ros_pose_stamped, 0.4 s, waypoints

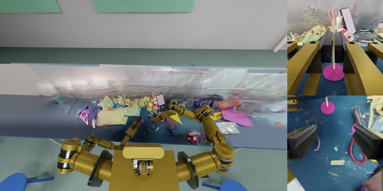R 437 -73 140, 30 35 -88, 77 -64 1, 62. L 485 48 83, 87 -49 -3, -49 -87 0, 3. Camera -126 -10 1211, 64 2 -77, 1 -100 -2
right_pose: {position: {x: 0.4373, y: -0.0729, z: 0.1400}, orientation: {x: -0.878, y: -0.413, z: -0.218, w: 0.099}}
right_gripper: {position: 0.0617}
left_pose: {position: {x: 0.4852, y: 0.0478, z: 0.0833}, orientation: {x: 0.693, y: -0.183, z: 0.674, w: 0.178}}
left_gripper: {position: 0.0033}

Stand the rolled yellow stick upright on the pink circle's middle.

right_pose: {position: {x: 0.4349, y: -0.0690, z: 0.1385}, orientation: {x: -0.878, y: -0.414, z: -0.218, w: 0.101}}
right_gripper: {position: 0.0633}
left_pose: {position: {x: 0.4860, y: 0.0481, z: 0.0793}, orientation: {x: 0.694, y: -0.183, z: 0.673, w: 0.176}}
left_gripper: {position: 0.0003}
